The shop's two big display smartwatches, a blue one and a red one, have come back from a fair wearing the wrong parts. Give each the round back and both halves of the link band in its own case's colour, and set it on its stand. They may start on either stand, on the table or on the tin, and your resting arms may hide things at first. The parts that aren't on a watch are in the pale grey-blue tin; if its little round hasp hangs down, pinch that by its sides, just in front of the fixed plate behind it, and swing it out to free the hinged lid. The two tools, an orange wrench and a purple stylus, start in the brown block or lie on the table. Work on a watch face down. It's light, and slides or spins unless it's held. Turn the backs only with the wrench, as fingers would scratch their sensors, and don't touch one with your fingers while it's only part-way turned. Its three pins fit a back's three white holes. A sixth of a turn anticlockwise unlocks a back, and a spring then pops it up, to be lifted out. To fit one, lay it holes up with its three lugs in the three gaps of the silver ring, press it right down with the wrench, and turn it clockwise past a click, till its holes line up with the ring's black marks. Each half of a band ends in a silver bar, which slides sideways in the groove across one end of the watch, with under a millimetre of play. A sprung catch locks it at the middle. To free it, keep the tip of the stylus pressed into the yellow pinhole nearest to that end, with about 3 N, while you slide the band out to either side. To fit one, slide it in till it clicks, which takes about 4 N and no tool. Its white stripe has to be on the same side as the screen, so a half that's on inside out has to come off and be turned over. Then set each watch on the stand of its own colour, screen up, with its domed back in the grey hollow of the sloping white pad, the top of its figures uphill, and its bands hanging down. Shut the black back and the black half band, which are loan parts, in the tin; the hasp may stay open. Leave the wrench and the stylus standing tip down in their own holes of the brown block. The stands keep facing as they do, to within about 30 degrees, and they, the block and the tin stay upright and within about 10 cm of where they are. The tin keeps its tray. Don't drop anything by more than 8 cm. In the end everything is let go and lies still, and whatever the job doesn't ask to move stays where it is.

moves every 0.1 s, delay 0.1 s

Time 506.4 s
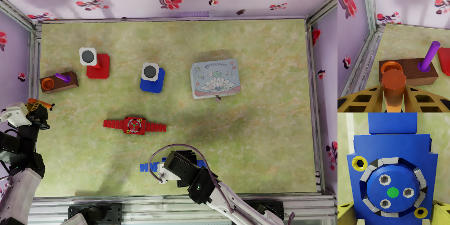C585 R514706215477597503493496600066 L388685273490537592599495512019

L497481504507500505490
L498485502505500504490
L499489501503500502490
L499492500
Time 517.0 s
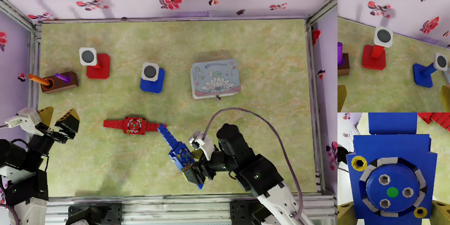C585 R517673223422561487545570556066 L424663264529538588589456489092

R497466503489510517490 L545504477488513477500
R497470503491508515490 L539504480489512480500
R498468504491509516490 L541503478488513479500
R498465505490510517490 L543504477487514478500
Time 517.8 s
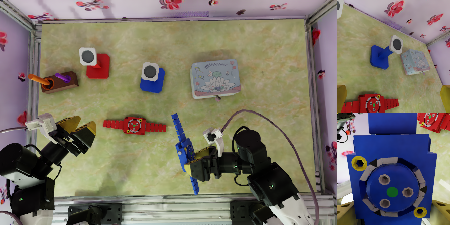C585 R518662225410543496541588525066 L445658256556534576569431480092

R500466506493509515490 L539505478487513480500
R501465507492511516490 L540502478487513479500
R501469505494509514490 L535503480488512481500
R501465506495510515490 L536498481490512481500
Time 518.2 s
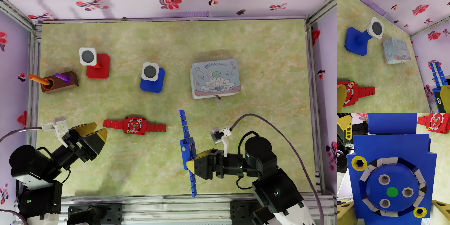C585 R519657226406534503534593509066 L456657250568530567555419481092

R501463508495511516490 L538493481491512480500
R502468507497510513490 L534495483492512483500
R501477504500507510490 L535492482492512482500
R500487500504504507490 L536490482492512481500
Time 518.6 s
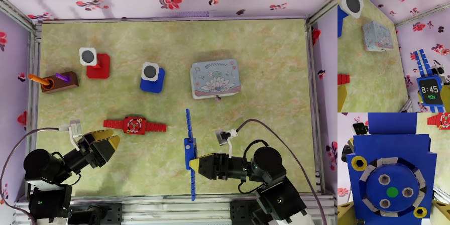C585 R519652226404526508525597495066 L466655246578524558540410483092

R499492499506502505490 L532493483493511483500
R499491501507502503490 L534491481493512482500
R498486504508501503490 L534488481493512481500
R498484504509501504490 L531490483494511484500
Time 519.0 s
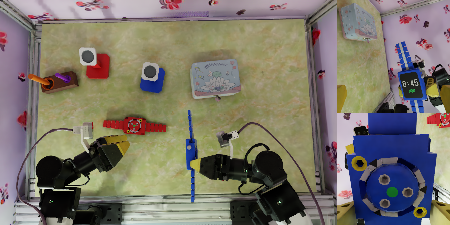C585 R520653226404524510523597491066 L477653241586514550524404487092

R498484503509501504490 L532488481494511483500
R498484503509501503490 L533488482493510482500
R499487502508501503490 L528493485493509485500
R499490502506500502490 L529495487492508484500
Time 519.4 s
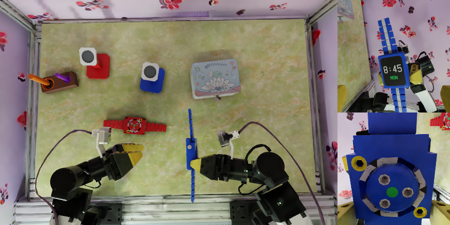C585 R519651226403522511522597494066 L488649234593502537506401490092

R499493502505500501490 L529494488492507483500
R499497501 L525497490493506486500
L524502494494504488500
L520505500496501490500
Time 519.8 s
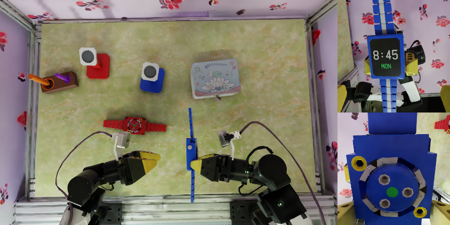C585 R519650226403521512520598497066 L498647229596492527492400497092

L520511501496500491500
L516512500497500493500
L512507502499499495500
L510504504500498496500
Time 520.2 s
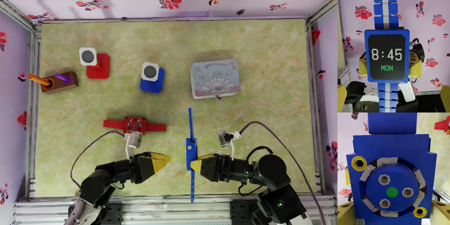C585 R519650227403521513521598498066 L505649228596486525485401501092

L510505504499498498500
L510506505
L510505506
L510504507
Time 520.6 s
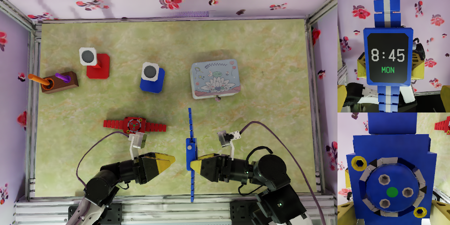C585 R519650226403521512521598499066 L508650228596485525484401501092

L511503507
L509500507502498498500
L506499506502498498500
L504499506502498498500
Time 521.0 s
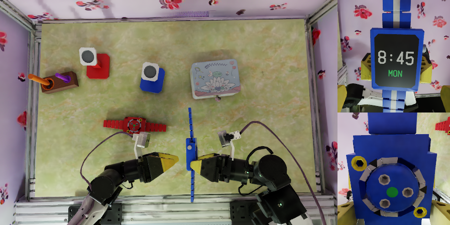C585 R519649227403520513520598499066 L510651229595486526484401503092

L503498505503499498500
L503499505
L503499504
L502499503
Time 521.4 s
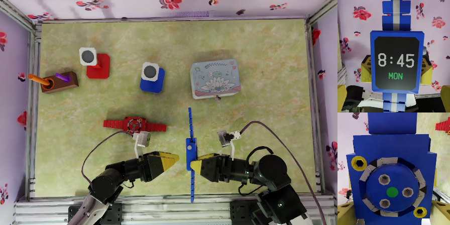C585 R519649227403520513520598499066 L510651229595485527483401502092

L501498501
hold
hold
hold
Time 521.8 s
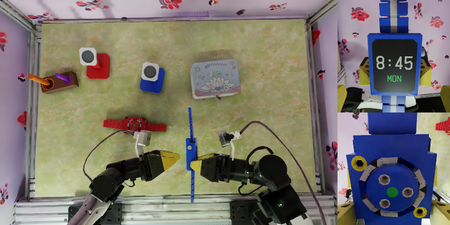C585 R519649227403520513520598499066 L511651230595483527482402500092

hold
L504499501
L508496502500502500500
L511496504500502499500
L512500505499503499500
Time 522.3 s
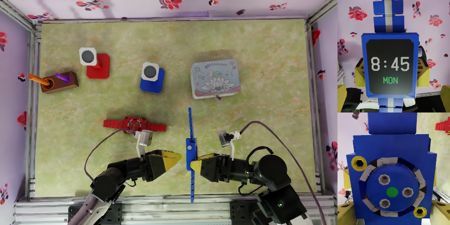C585 R519649227403520513520598499066 L512649230595482525481402499092

L511502504499503499500
L511500503499503499500
L510497502500503498500
L510498501499503498500
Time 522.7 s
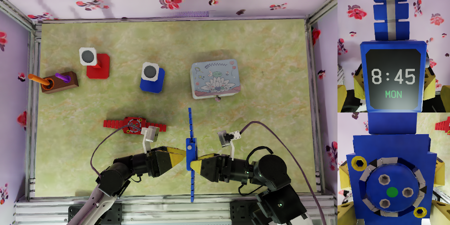C585 R519649227403521512521598499066 L516649232595481523481402499092

L506500501
L505500500
L505499500498502499500
L507498501
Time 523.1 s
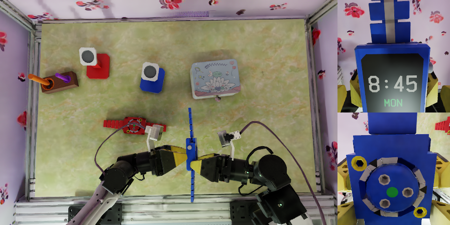C585 R519649227403521512521598499066 L519649233596480521480402498092

L508500502498502500500
L505501501
L502502500
L500504500497501500500
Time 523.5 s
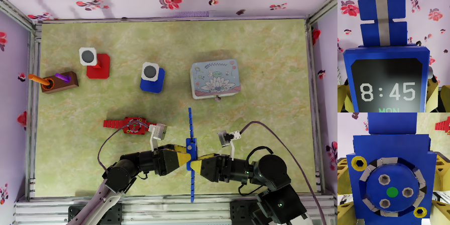C585 R519649227403521512521598499066 L521648233596479520479402497092

L500504500497501500500
L500504500497501500500
L500503500497501501500
L500503500
